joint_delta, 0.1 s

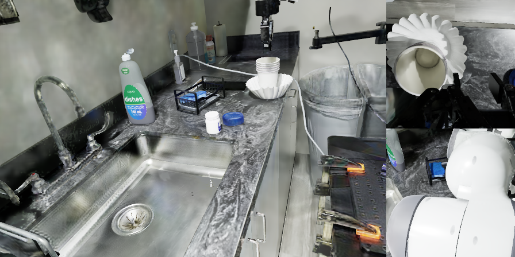R joints -15 11 -33 -114 8 123 -54, 402 -425 202, 0 2 -100, -1 100 2, 42. Camera 265 538 428, 39 -79 -47, -92 -37 -15

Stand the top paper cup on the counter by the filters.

R466561501566533485459501
